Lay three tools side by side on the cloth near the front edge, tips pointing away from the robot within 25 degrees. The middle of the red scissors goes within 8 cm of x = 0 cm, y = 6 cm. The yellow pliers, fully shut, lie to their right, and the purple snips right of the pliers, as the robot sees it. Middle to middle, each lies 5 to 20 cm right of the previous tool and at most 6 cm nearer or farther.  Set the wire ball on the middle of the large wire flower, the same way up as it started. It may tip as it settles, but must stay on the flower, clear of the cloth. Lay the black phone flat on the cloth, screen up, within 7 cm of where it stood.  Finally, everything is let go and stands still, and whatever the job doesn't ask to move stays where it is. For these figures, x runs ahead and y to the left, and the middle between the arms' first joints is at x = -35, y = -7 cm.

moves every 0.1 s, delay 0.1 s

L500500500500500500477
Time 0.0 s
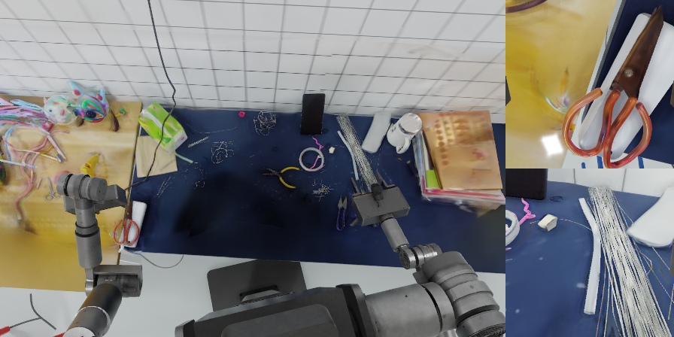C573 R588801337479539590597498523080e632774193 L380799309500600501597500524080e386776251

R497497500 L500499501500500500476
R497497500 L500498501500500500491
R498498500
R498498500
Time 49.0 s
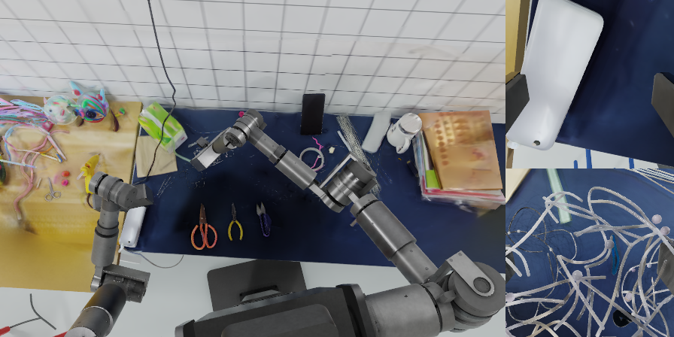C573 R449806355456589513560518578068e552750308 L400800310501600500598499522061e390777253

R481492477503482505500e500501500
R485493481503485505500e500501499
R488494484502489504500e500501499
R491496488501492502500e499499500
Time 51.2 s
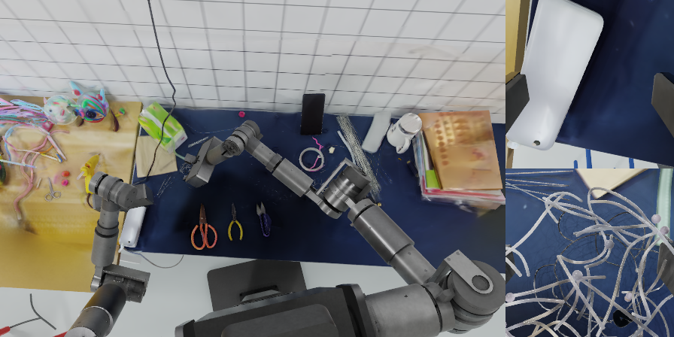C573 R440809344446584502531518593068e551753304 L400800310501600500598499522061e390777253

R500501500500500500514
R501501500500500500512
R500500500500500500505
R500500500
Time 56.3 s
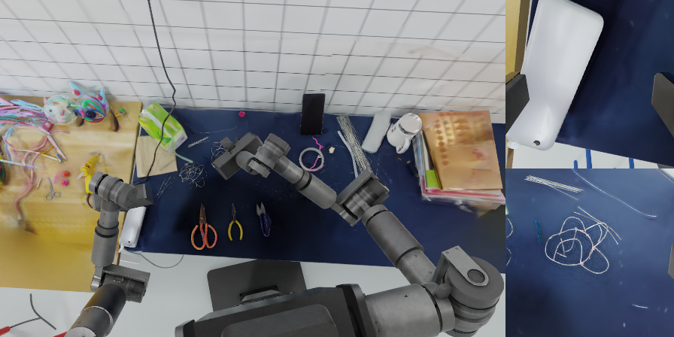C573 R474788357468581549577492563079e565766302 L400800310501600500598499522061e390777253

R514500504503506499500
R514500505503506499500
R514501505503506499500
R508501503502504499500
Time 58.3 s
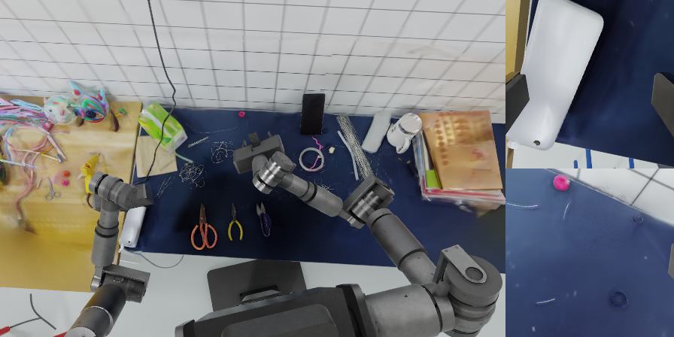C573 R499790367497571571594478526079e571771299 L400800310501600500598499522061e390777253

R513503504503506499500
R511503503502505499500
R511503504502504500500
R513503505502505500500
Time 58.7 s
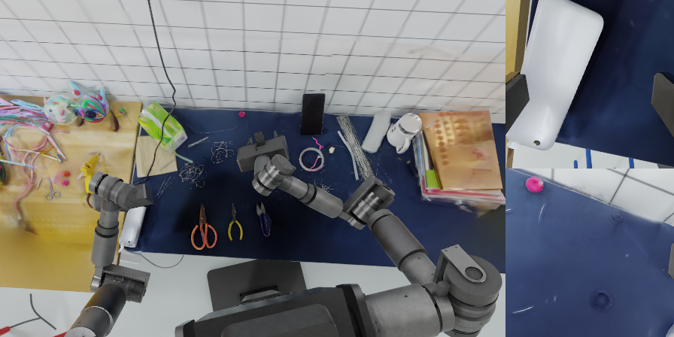C573 R504791368504568573596476517079e572772299 L400800310501600500598499522061e390777253

R514504505503506499500
R513503505503506499500
R513504504502505499500
R512503504502504499500
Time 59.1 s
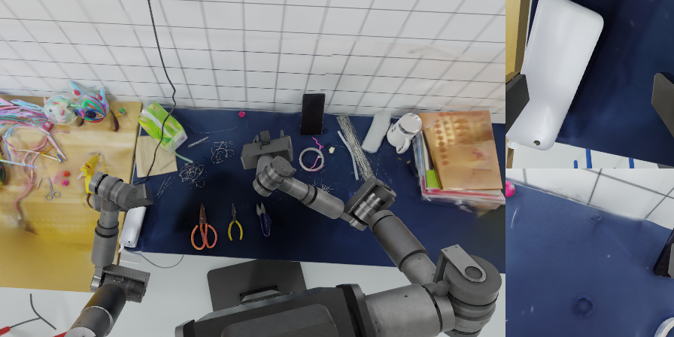C573 R509792371510565575597475508079e573773298 L400800310501600500598499522061e390777253

R512503504502505499500
R513503505502506499500
R513503505503506499500
R513503505503505499500
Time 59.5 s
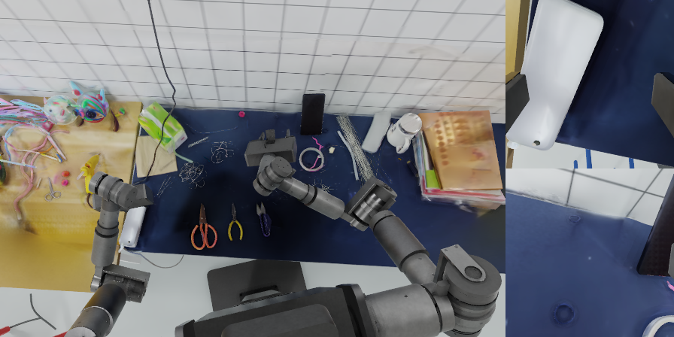C573 R515793373517562577597474500079e574773298 L400800310501600500598499522061e390777253

R513504504502505499500
R512503504502505499500
R512503504502505499500
R513503504502505499500
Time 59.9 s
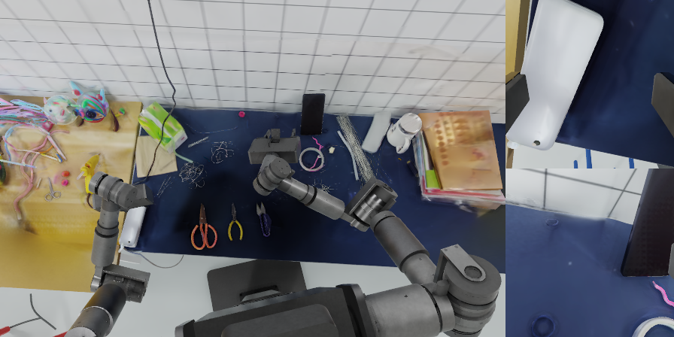C573 R520794374524559577596473492079e575774298 L400800310501600500598499522061e390777253

R513503505502506499500
R513503505503506499500
R513503505503506499500
R512503504502505499500
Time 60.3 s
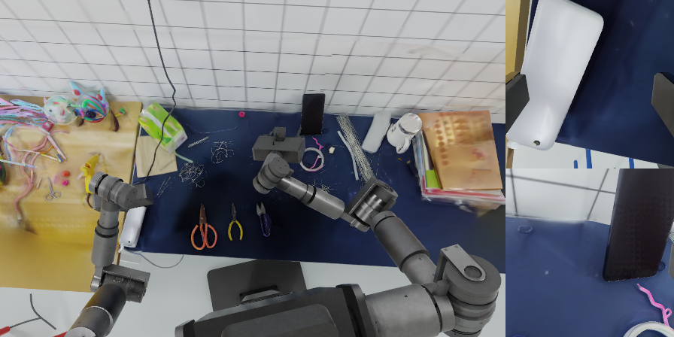C573 R526795377531556577594472482079e576774298 L400800310501600500598499522061e390777253

R511503503502504499500
R510502503502504499500
R510502503502504499500
R509502503502504499500
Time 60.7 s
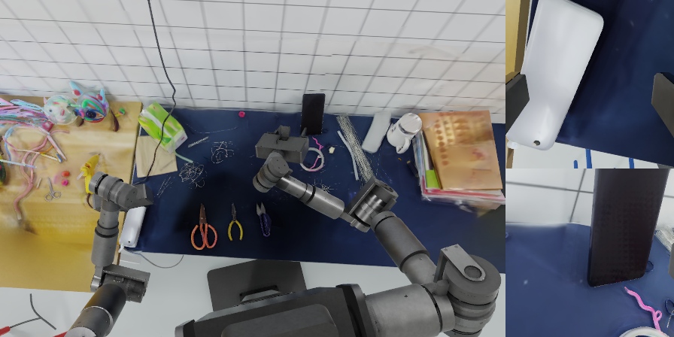C573 R530796378537553576593472475079e576774297 L400800310501600500598499522061e390777253

R508502503501503499500
R507502503501503500500
R507502503501503500500
R506502502501503499500
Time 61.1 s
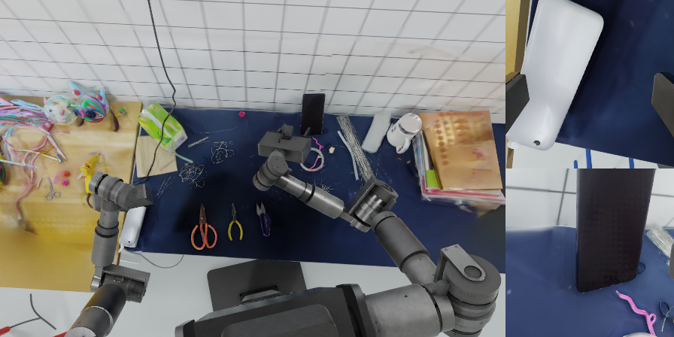C573 R533797379541551576591471470079e576774297 L400800310501600500598499522061e390777253

R505501502
R504501501501502500500
R503500501
R503500501
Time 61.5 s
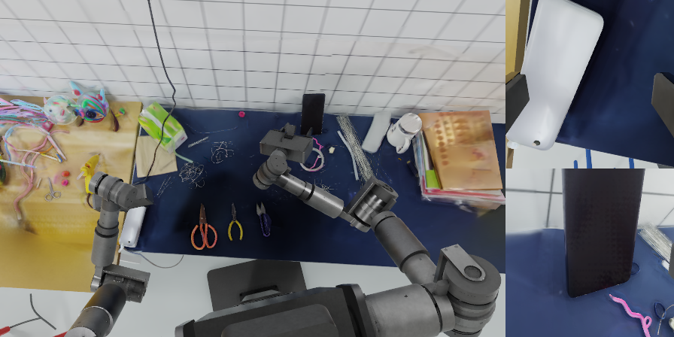C573 R536798380544550575590471467079e576775297 L400800310501600500598499522061e390777253

R503501501501501500500
R504501501
R503501501500501499500
R503501501500502499500
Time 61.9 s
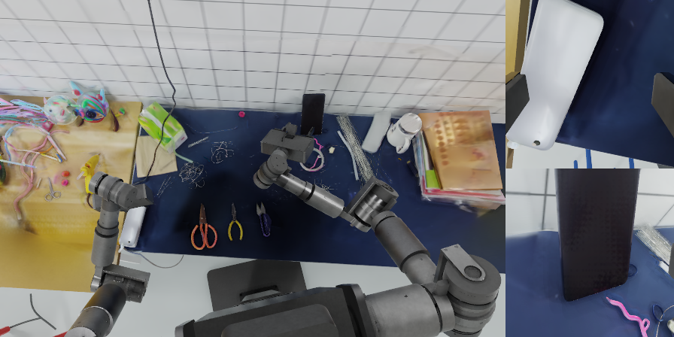C573 R537798380545549575589471465079e576775298 L400800310501600500598499522061e390777253

R502500501
R502500501501501500500
R503501501
R503501501501501500500
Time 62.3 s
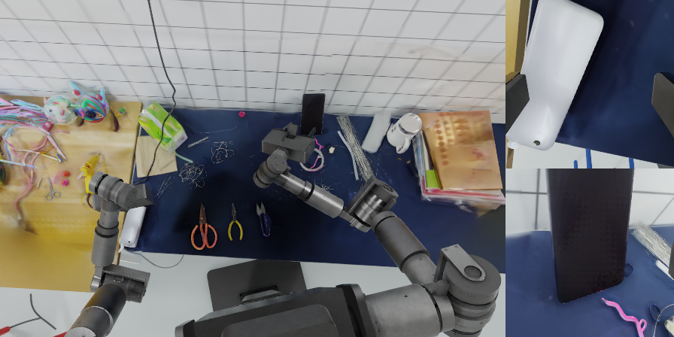C573 R538798380547549574588471463079e576775298 L400800310501600500598499522061e390777253

R502501501
R503501501500502500500
R503501501
R502500501501501500500
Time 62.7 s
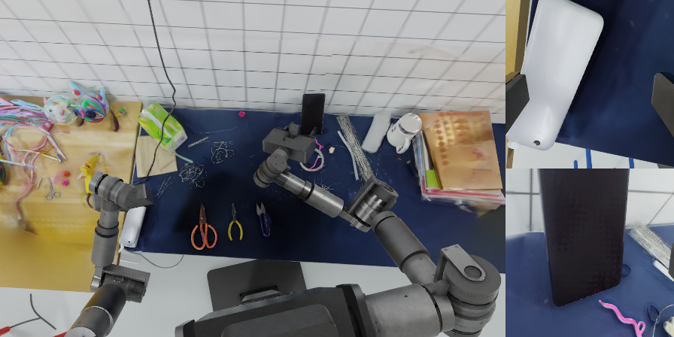C573 R539799381548548573588471462079e576775298 L400800310501600500598499522061e390777253

R502500500
hold
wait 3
R502502506499501500500
R505504511
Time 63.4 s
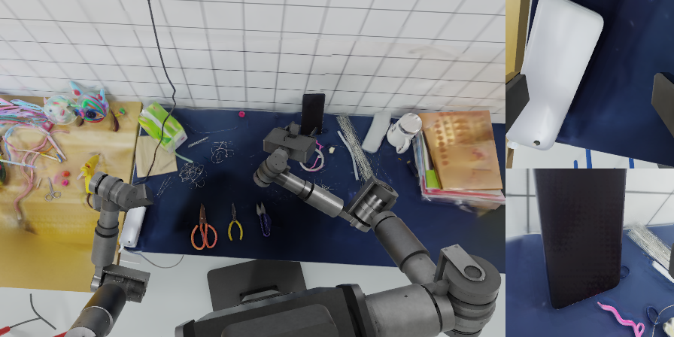C573 R540799381549548573587471460079e576774298 L400800310501600500598499522061e390777253

R505503510499501499500
R505504510498501499500
R505505512
R505504511
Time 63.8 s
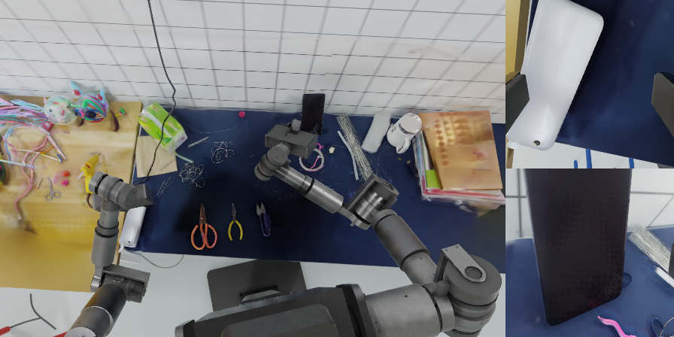C573 R542801386550549572586470460079e576773299 L400800310501600500598499522061e390777253

R506504510499501500500
R507505510
R505503506
R505504506
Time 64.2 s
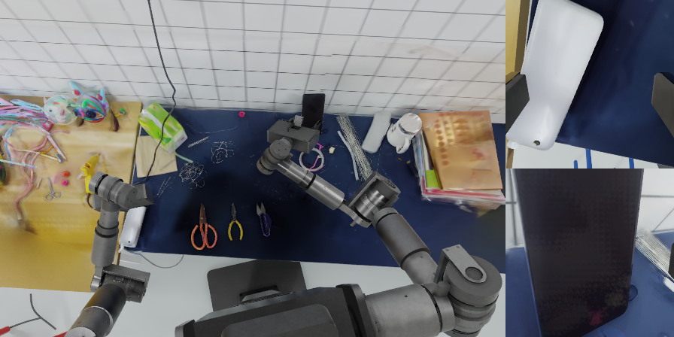C573 R544803390551549571586469460079e577772301 L400800310501600500598499522061e390777253

R505505508
R507506508
R507505508
R507506508
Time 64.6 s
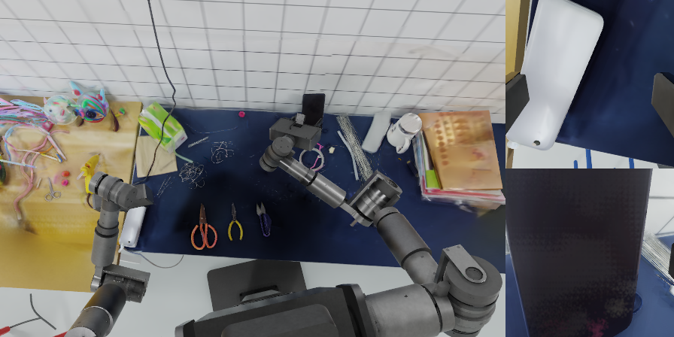C573 R546805393551549571586469460079e578772301 L400800310501600500598499522061e390777253

R506506509
R506506509
R507505508
R507506508
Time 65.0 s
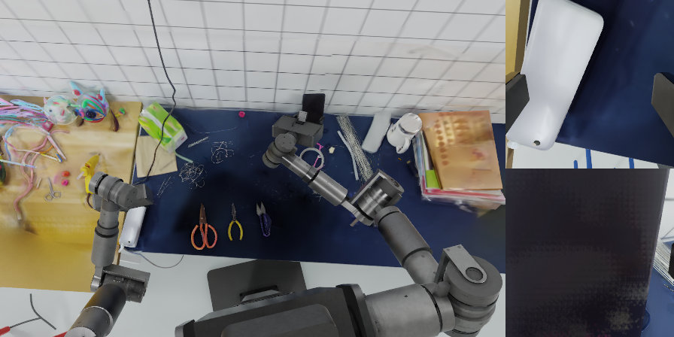C573 R549807396551549571586469460079e579772302 L400800310501600500598499522061e390777253

R507506508e500502497
R504504505499497502500e508506495
R501501502499494505500
R501501499500490507500
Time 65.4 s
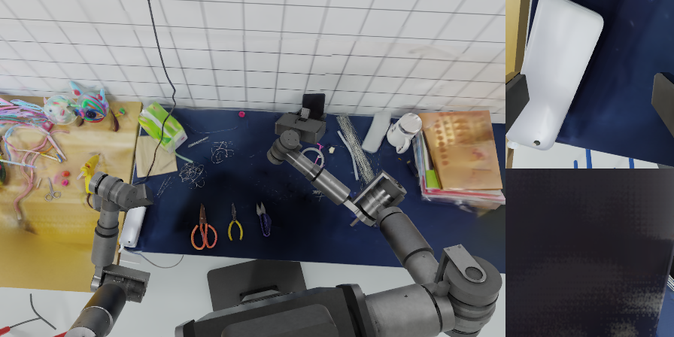C573 R550808399547551572588471463079e582773301 L400800310501600500598499522061e390777253

R501499497500487509500
R502499496499486510500
R501499496499485511500
R502499496500485511500
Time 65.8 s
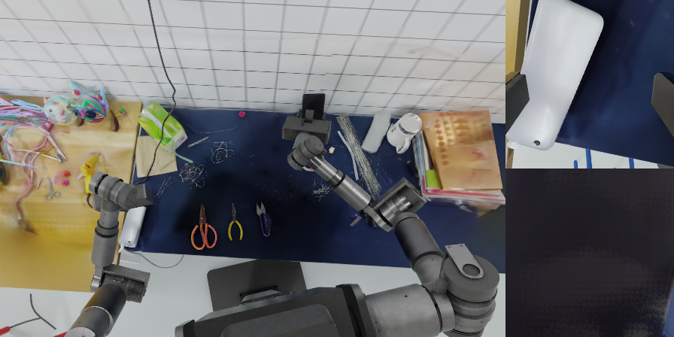C573 R549807398524557579597484481080e597778298 L400800310501600500598499522061e390777253

R502499496500486511500
R504499497500489508500
R504500497500491506500
R503500499500496503460
